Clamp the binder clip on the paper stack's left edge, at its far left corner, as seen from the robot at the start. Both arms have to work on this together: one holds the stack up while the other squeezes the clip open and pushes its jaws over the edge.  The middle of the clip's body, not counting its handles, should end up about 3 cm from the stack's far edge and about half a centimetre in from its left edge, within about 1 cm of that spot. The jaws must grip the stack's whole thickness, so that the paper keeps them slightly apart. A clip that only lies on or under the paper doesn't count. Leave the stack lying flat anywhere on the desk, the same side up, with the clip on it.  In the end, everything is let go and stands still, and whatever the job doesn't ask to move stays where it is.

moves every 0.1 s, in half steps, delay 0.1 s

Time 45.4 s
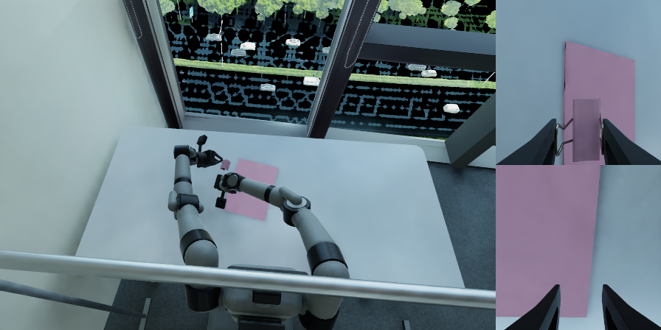C558 R487801404510594532404500528030e543711338 L475788433571563532570431480032e455718344

R486530498
R490524499
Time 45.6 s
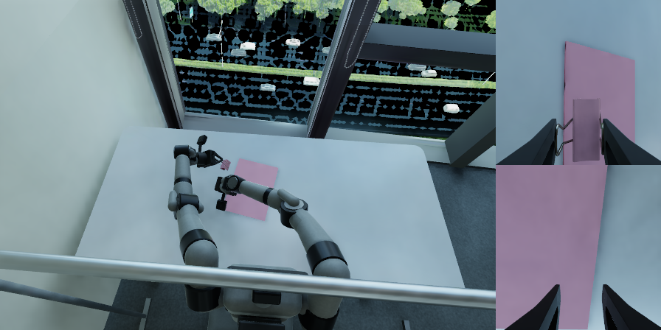C558 R487805404510594532404500528030e542714337 L475788433571563532570431480032e455718344

R492522498
R492516500
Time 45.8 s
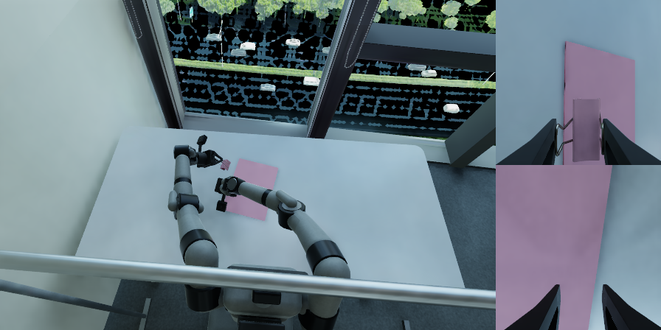C558 R487808404510594532404501527030e540715337 L475788433571563532570431480032e455718344

R492508500
R489504501
